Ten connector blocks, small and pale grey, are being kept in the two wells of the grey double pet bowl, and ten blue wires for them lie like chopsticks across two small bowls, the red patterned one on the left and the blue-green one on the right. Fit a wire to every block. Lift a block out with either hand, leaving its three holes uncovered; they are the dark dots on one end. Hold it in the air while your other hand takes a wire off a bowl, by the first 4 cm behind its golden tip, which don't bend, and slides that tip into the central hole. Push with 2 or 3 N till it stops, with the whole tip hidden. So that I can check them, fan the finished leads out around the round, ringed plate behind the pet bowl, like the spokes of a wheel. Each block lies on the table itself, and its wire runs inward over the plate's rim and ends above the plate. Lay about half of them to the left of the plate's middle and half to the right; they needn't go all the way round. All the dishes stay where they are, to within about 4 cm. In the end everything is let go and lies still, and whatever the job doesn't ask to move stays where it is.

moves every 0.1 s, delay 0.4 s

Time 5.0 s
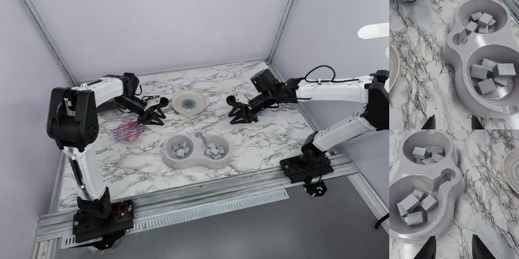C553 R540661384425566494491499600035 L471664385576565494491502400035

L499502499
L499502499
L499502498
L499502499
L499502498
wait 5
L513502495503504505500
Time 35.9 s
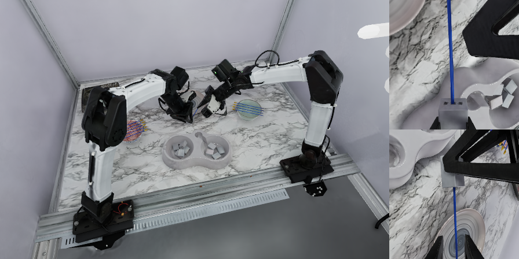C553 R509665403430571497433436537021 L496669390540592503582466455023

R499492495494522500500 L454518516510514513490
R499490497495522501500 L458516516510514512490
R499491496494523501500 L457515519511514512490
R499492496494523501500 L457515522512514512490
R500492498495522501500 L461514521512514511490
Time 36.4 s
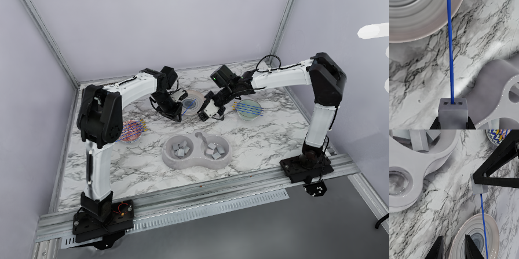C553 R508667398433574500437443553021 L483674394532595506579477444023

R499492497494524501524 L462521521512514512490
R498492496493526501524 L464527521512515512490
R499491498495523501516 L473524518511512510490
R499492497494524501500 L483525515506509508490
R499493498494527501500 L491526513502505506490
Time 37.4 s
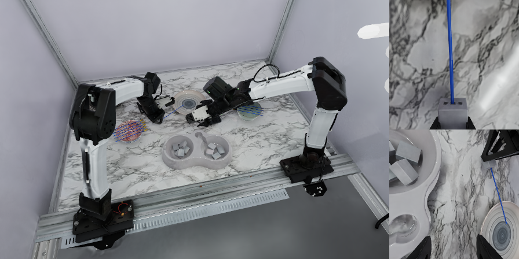C553 R505669388438577515466457583045 L462687401516598513566499425023

R498501496490533498500 L497508507
R500503496490533497500 L497508506
R500502495490533497500 L497507504
R500502495491533498500 L498503503
R501502495491533498500 L498499503
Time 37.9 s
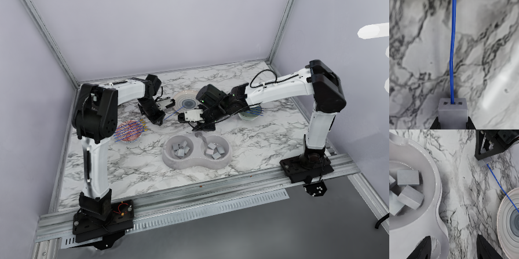C553 R501669382444580523493468595045 L462688402516598514565500424023

R502502495491533497500 L499499502
R502502495491532497500
R502501495492532497500
R503502494492532496500
R504502493492532496500
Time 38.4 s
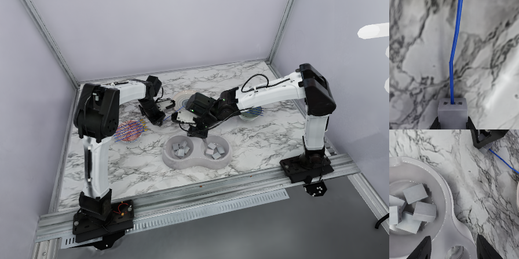C553 R498671376454585526523483596045 L461690403515598514565501424023

R504502493492532496500
R506503493493532495500
R506503494493532495500
R506502494493531495500
R507503493493531495500
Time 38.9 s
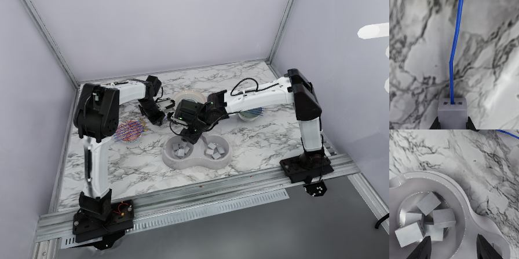C553 R494672370464590526551496586045 L461690403515598514565502424023

R507502492493531495500
R507502490492530494500
R507503488491530494500
R508504488491529494500
R512503492494522494500
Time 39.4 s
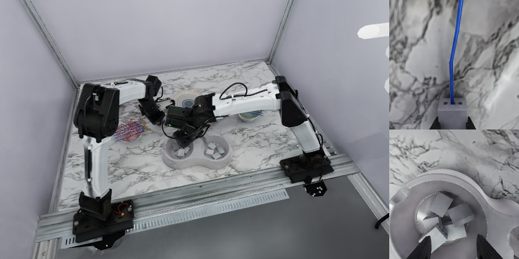C553 R490674365474593524576504565045 L461690403515598515565502424023

R513502492495521494500
R512501493495519494500
R508499492495519495500
R510501495497514495500
R511501495497513494500
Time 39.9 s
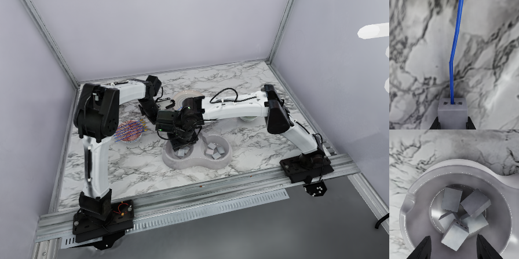C553 R488676361482596519591509540045 L461690403515598515565502424023

R512501495497513493500
R508500494497515494500
R510502494497514494500
R514502496499510493500
R515500498500507494500
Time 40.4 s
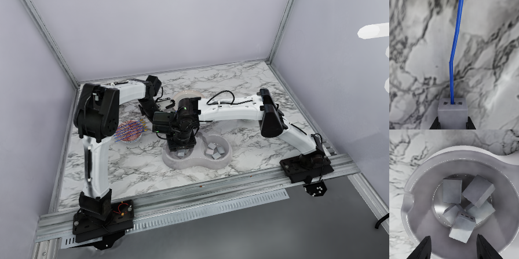C553 R486675358485598514596512524045 L461690403515598515565502424023

R513498501502504495500
R511497502502503496500
R511497502503502496500
R511497502503502496500
R510497502503502496500
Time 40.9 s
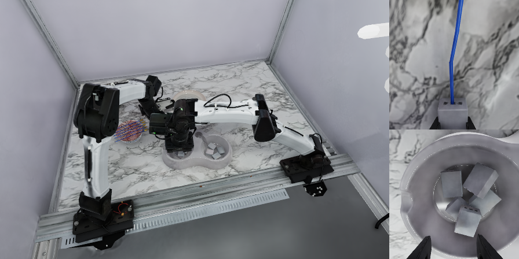C553 R485677356487599511598511514045 L461690403515598515565502424023

R508497503503501497500
R504497504503501498500
R501496504
R498497504
R499501503
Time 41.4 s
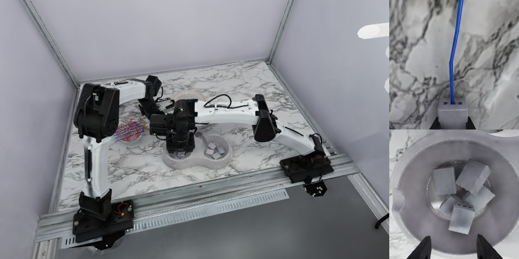C553 R488677355492599511599507512045 L461690403515598515565502424023

R500504501
R499504500
R499504500
R499504500
R499503500
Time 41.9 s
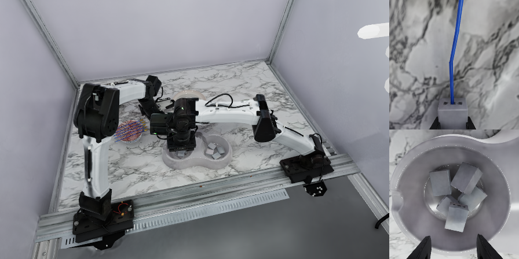C553 R488675356492599514599507512045 L461690403515598515565502424023

hold
hold
hold
hold
hold
R498501501506499501507 L500500500500500500522
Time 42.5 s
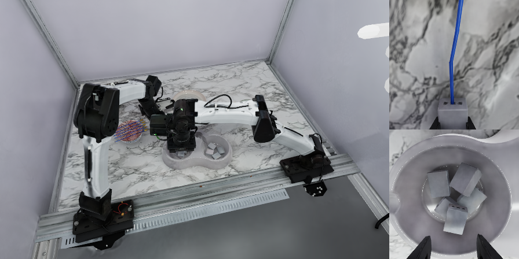C553 R488676356493599514599506512045 L461690403515598514565502424023

R497502501512499501507 L500500500500500500522
R498503502517499500493 L500500500500500500519
R500504501520499499489
R501508502516500498492 L500484500503500499500
R502512506511501497500 L500469500507500498500
R503511508506502497500 L500470500507500498500
R502510508504502498500 L496458499509502497500
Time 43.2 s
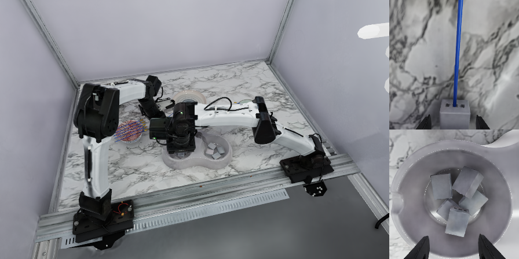C553 R487676356491597524599506514041 L461690403515598514565502424044

R502508507503502498500 L491453496509504497500
R502505506502502499500 L478460489507508497468
R502505506 L465467484506511497468
R502503505 L459477480504513497479
R502503505 L457484478503515497500
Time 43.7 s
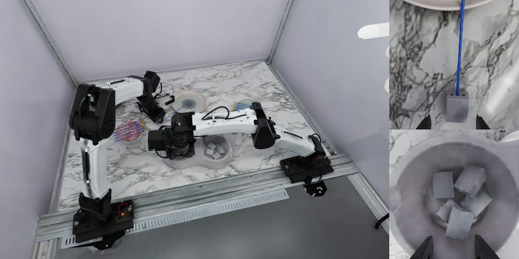C553 R487679355493595532599503516041 L462681404517596521564506424044

R502503505 L461486478504517496500
R502503505 L464487477504518496500
R503503505 L469496478503517496500
R503503505 L473506480501516496500
R502506504501500498500 L486510483499513497500
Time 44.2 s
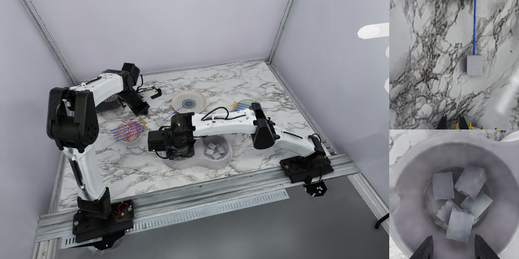C553 R487680355493594532599502515041 L446670401523594526557508418012

R500507502 L496509485499510497500
R499509500501500498500 L503506489499507498500
R500513499 L505506490499505498500
R500510499 L505505490499503498500
R500503498 L505505490498503498500
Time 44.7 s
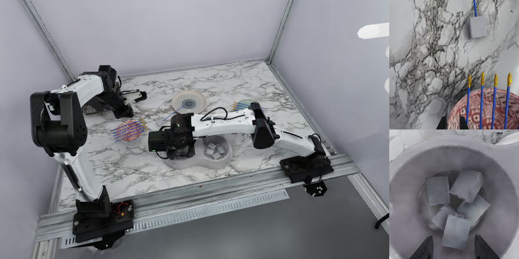C553 R488681357495594533599501514041 L434669398529593525547509412012

R501501497 L503503492
R501501497 L502498498
R501501497 L501497499
R501501497 L501497499
R501501497499499499469 L500497499
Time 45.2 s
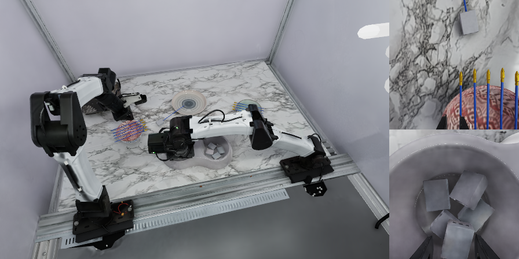C553 R488684357496594534599499514041 L435672395531593522543507410012

R501501497499499499469
R501501497499499499480
R501501497499499499484
R501501498499499499484
R501501498499499499484
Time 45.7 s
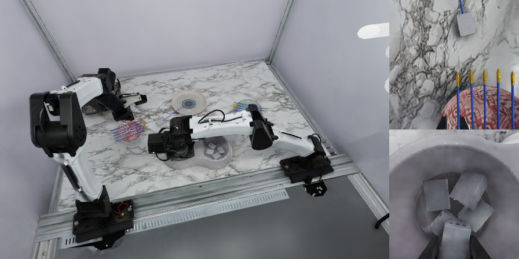C553 R488684357496594534599499514026 L436671395532592522543507410012

R501501498
R501501498
R500490499499500501490
R500480499499500503490
R500479499499500504490
R499473499499500506490
R498467499499500507490
R497462499499500508490
R495459499499500509490
R496458499499500510490
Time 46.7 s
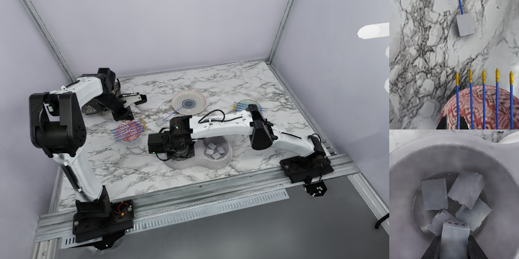C553 R488684357497594534599498514026 L436671395532592522543507410012

R495456499499500510490
R495455499499500511490
R495458499499500510490
R496461499499500509490
R496464499499500508490
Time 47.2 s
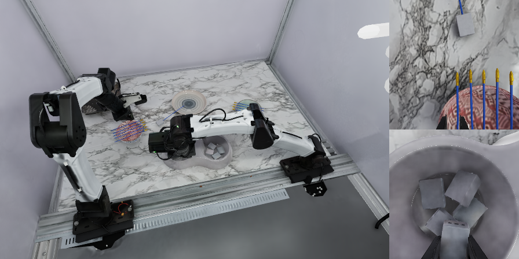C553 R489681357496594534599499514026 L436671395532592522543507410012

R496466499499500508490
R495466499499500509490
R496469499499500508490
R496470499499500508490
R496470499499500508490
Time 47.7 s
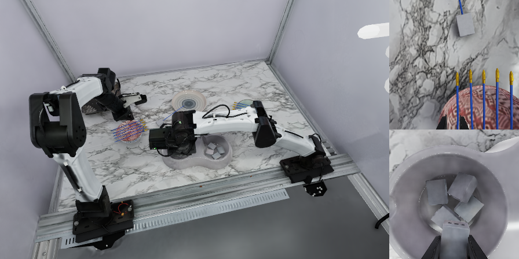C553 R489678357494594534599502514025 L436671395532592522543507410012

R496471499499500508490
R496473499499500507490
R497480499500500506490
R497491499500500503490
R498500500
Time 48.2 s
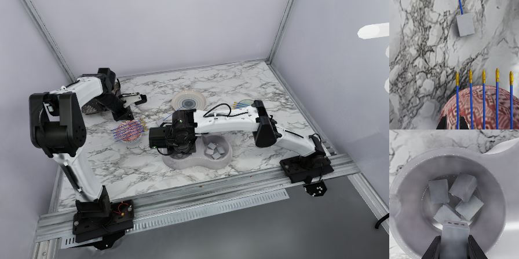C553 R488675357492594534599504514025 L436671395532592522543507410012

R499505501
R499505501
R498505500
R498505500
R498505500
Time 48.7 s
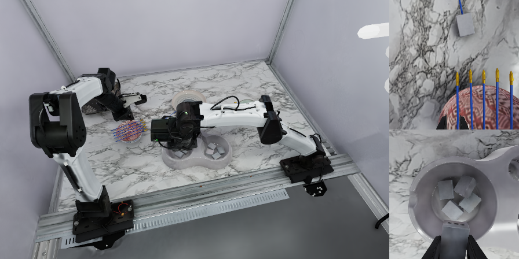C553 R488668357487593533599509514025 L436671395532592522543507410012

R499506500
R500508500
R501508500
R501505500
hold
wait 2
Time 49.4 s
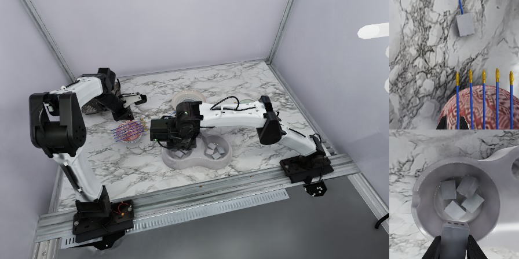C553 R487669357487593533599509514025 L436671395532592522543507410012

L500508499498500500500
L500515498496501500500
L500515498496501500500
L500514498496501500500
L500511498
L500508499
L500508499
L500508499
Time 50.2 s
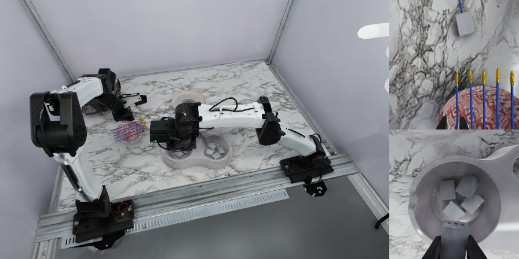C553 R487670357487593533599508514025 L436672395532593521543505410012

L500507499
L500505499
L500506499
R500498501 L500508499498500500500
L500511499497500500500
R500498501 L500513501497500500500
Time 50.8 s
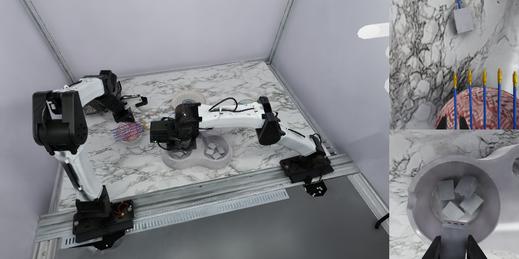C553 R488670357488594533599508514025 L436674395532593519542504409012

R499497500 L500509501
R499497500 L500504502
R499497500 L500499503
R498497500 L500499503
R498497500 L500499503
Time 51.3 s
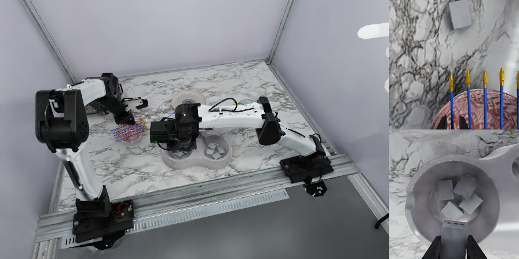C553 R488671357488594533599507514025 L436678394532594514542500409012

R498497500 L500499503
R498497500 L499499503501499500488
R498497500 L499499503501499500488
R498497500 L499499502501500500495
R499498500 L500499502
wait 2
